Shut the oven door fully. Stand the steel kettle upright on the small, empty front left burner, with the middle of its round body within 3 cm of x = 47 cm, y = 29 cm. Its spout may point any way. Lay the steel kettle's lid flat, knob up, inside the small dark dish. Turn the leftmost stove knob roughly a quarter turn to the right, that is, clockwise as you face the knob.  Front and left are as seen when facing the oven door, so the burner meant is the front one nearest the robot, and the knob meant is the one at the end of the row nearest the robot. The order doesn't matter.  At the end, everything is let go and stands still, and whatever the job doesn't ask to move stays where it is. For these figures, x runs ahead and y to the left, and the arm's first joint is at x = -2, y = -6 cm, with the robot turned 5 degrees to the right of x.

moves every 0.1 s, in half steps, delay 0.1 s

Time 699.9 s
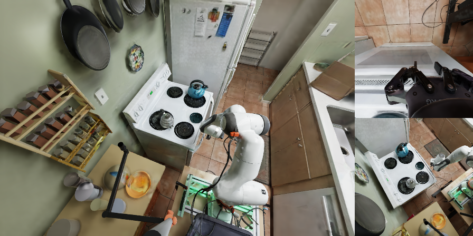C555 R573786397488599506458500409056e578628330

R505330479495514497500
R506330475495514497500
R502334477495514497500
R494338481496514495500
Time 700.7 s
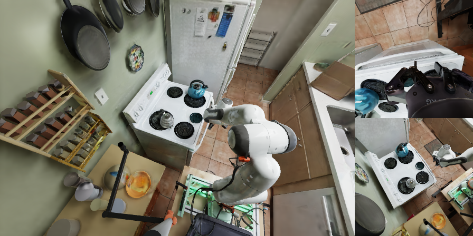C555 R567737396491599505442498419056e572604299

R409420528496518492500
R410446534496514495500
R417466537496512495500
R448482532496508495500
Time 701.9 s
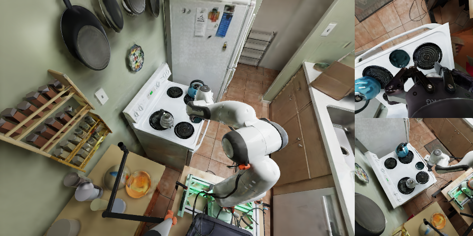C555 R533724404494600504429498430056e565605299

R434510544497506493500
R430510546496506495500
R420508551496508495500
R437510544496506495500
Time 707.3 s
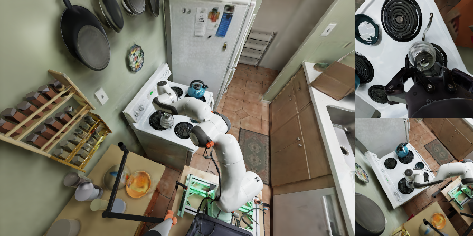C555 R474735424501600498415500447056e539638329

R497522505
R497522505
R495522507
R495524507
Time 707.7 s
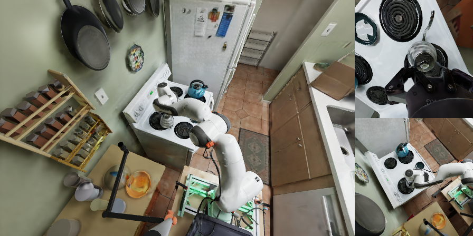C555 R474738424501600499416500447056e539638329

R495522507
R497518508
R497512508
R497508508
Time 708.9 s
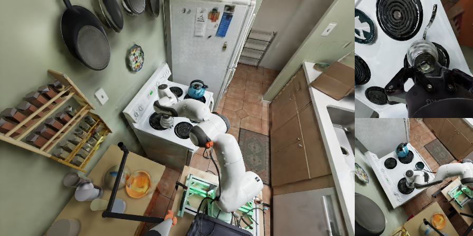C555 R473741425500600500416500446056e539639330

R500500500500500500460
R500500500500500500460
R500500500500500500460
R500500500500500500465
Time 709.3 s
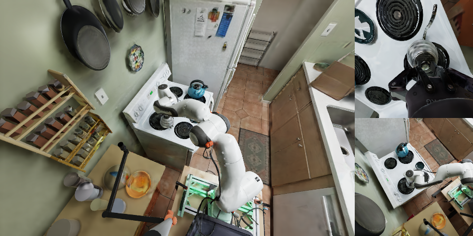C555 R473741425500600500416500446028e539639330

R501500498500500500472
R501500498498500499472
R501500498498500499472
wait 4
R503486500
R501474498
R504448501
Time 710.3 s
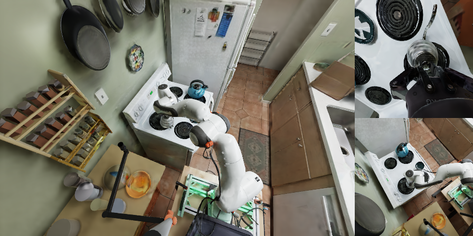C555 R473740425500600500416500446028e539639330

R506424502
R535422505
R561428507
R568446504
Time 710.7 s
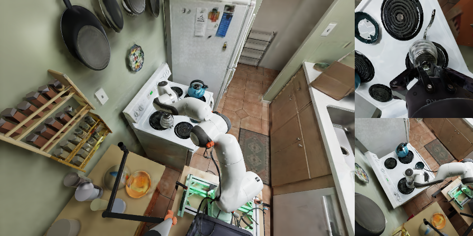C555 R476732427501600500415501448028e541637329

R582466502
R588480496
R588486494
R589486495499496504490
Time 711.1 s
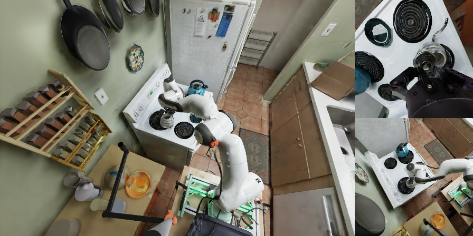C555 R487730430502600500414501448028e545633329

R591484496501496506490
R587484495501496506490
R587484495501496506490
R586484497501496506490
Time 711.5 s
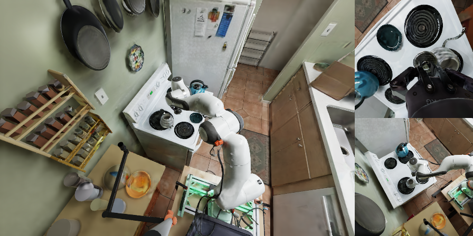C555 R504730432503600499414502448028e551629328

R581484496501496506490
R584484499503496507490
R586484500503496507490
R583484500503496507490
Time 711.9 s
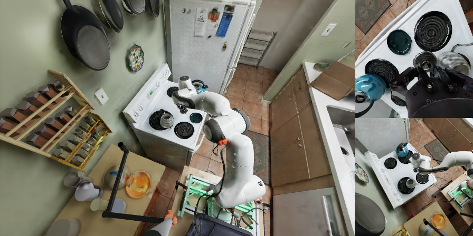C555 R517730434503600499415502448028e556627327

R586484502503496507490
R586484502503496507490
R584484503503496507490
R584496503503496507490
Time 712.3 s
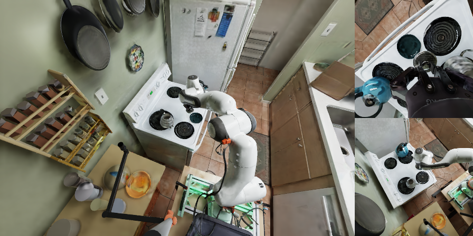C555 R531730436502600499415501447028e561625327

R581506503503498507490
R569512503503498507490
R553534501504498505490
R539554501504496505490
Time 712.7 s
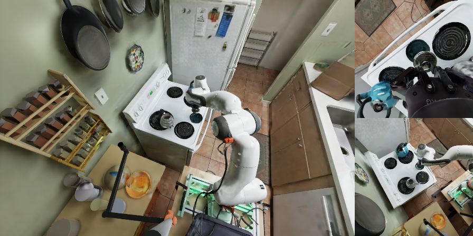C555 R543733437502600498415501448028e565625328

R523552502504496505490
R509566504504496505490
R503576507504498505490
R500564507504498505490
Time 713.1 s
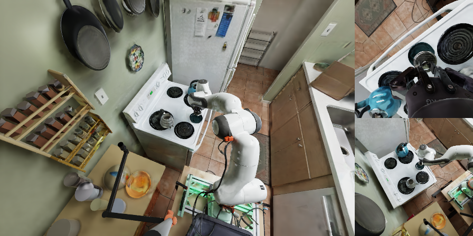C555 R546742436502600498415501447028e566627329

R501568508
R503566510
R503554510
R505550511
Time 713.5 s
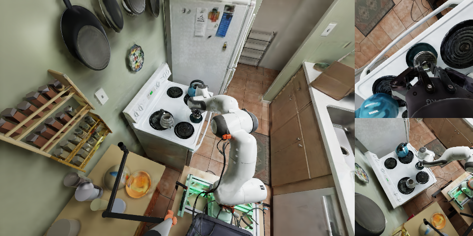C555 R546753435501600498415500447028e566631333

R505542511
R505534511
R506520512
R505516513
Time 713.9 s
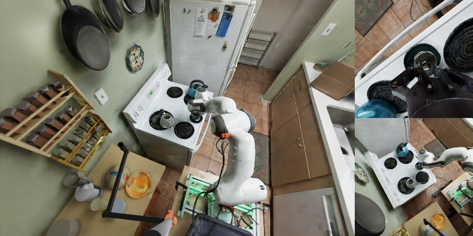C555 R545761435500600498415499448028e566635335

R505514513
R505514513
R505510513
R507512515
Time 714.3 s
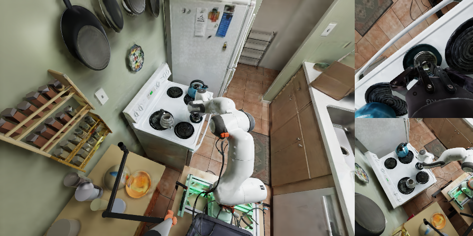C555 R545763435500600498415499448028e566636336

R507512515
R507514515
R506510516
R506506516
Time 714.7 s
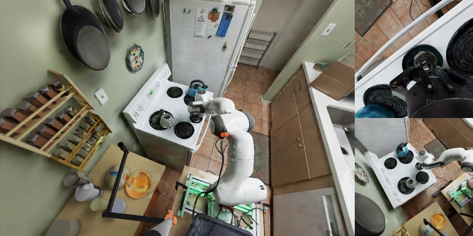C555 R545766435500600498415499448028e566637337

R507500517
R507498517
R507496517
R507496517
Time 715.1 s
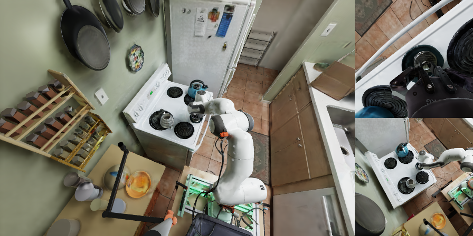C555 R545766435500600498415499448028e566637337

R505496513
R502498511
R498500506
R496502502
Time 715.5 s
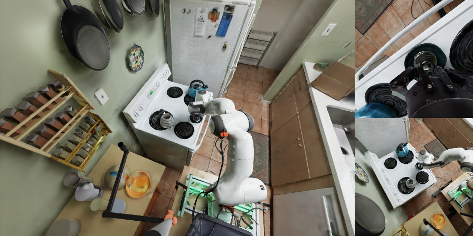C555 R547765437500600500415500447028e566637337

R496502499
R496502499
hold
hold
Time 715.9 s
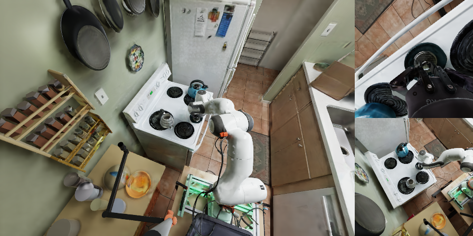C555 R546766437500600500416500446028e566638337

hold
hold
hold
R501498498500500500528
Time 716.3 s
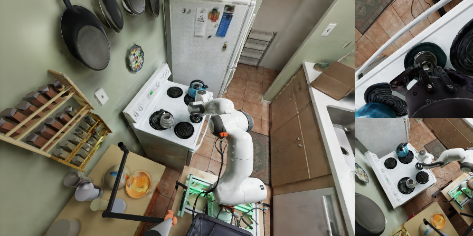C555 R546766437500600500415500447028e566638337

R501498498500500500528
R501496498500500500528
R501496498500500500521
R500474497500500500513
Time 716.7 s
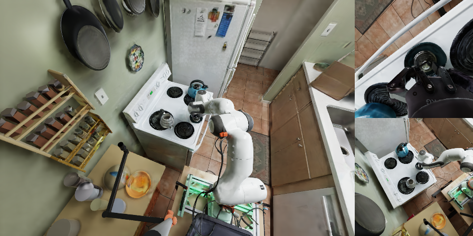C555 R546766437500600500415500447048e566638337

R500454497
R501414496
R501378488
R500350483
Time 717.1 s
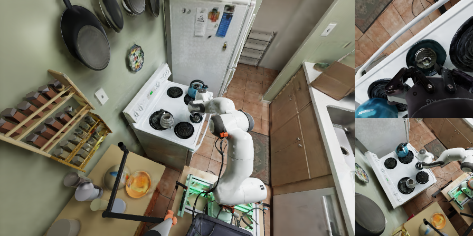C555 R546759439500600502415501447057e566634335

R498334479499500502500
R466346476502502504500
R438366473504504505500
R417416468502504504500
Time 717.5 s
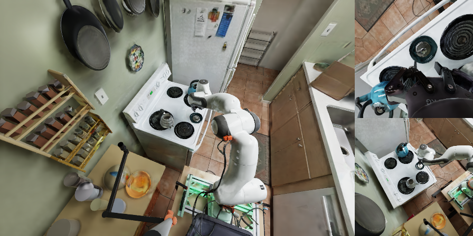C555 R542735441498600506415501447057e565627329

R408458467500506503500
R405488467500508503500
R436502472499508502500
R439502479500508500500
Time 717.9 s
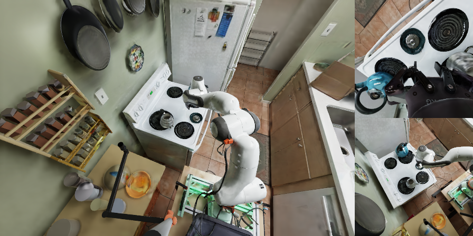C555 R527730439495600507416500446057e562624326

R435504488502508501500
R421504493504508501500
R437506495504508501500
R434506500504508501500
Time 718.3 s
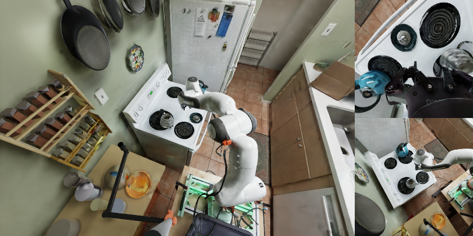C555 R517730437494599508415499447057e559624326

R429506504506508499500
R418506508507508500500
R438506508506508499500
R433506509506508499500
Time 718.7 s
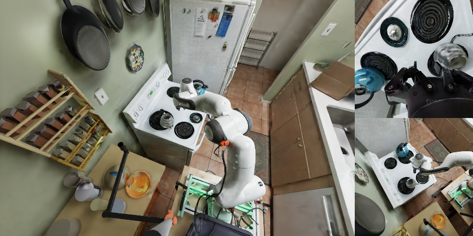C555 R507730437492599510414498448057e556625326

R430506509506508499500
R419506511506508499500
R437506509506506499500
R433506511506506499500
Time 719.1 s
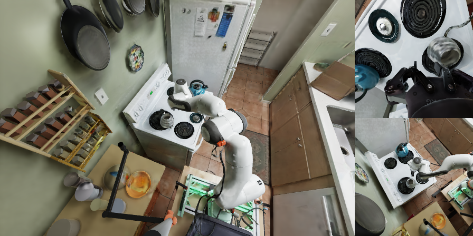C555 R494731437491599512414498449057e551628327

R429506514506508499500
R418506513507508500500
R436506511506508499500
R439508510506508499500
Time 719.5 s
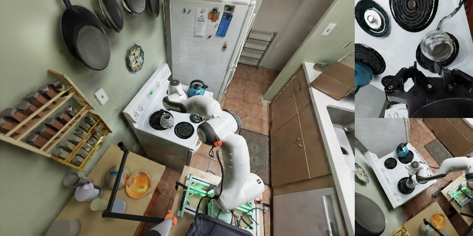C555 R484731437490598514414498450057e547631328

R446506513506508499500
R451506514506508499500
R455506512504506498500
R463506511504506498500
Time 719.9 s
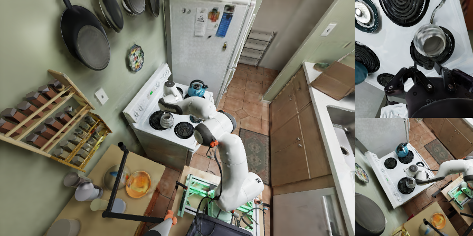C555 R474731437488598516413498450057e543635329

R470504511504506498500
R479504509502508497500
R483502510502508497500
R485502507502508497500
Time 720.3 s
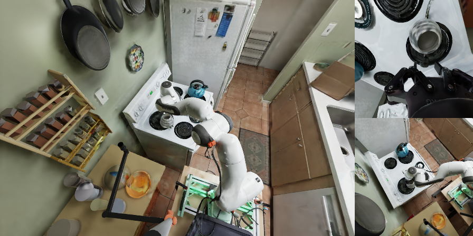C555 R469732438487598518413498451057e541637329

R487504505502506494500
R487504505502506494500
R492504504501506496500
R499504504501506496500
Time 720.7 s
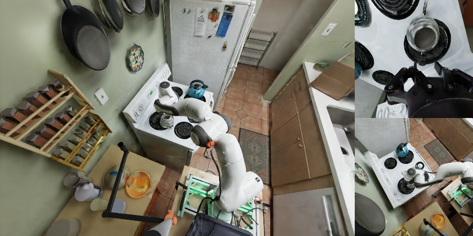C555 R466732438487597519413498451057e540638330

R507502505499508494500
R509502504499508494500
R510502503499506494500
R509502501499506494500
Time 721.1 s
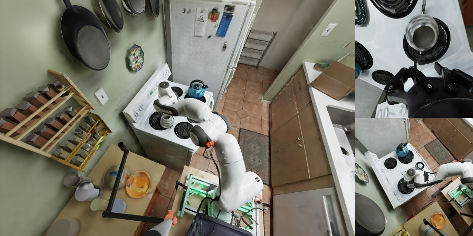C555 R465732438487597519413498451057e539639330

R507502500501506496500
hold
hold
hold
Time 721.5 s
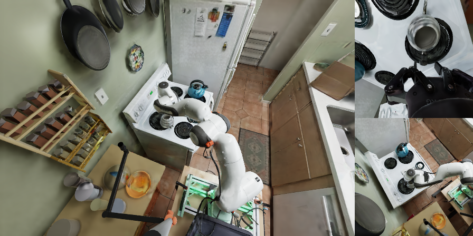C555 R466732439490598519411500454057e539640330

hold
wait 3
R498518503500498500500
R495538507
R495536507
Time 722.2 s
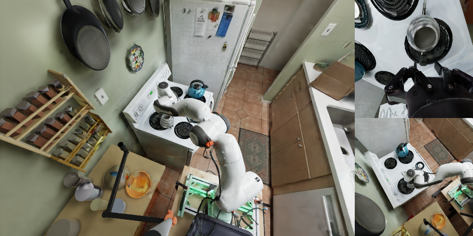C555 R466733438490598519411500454057e539640331

R495542511500496500500
R491538516
R488534516
R488532516503494502500
